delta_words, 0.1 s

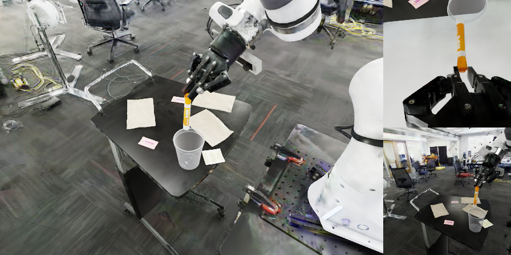R -3 355 465, -65 62 -44, 59 4 -81, 18. Camera 624, 0 72 69, 100 0 0

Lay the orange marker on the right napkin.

R right 13 down 2 away 58 tipaway 6 cw 8 tipright 15 close 17
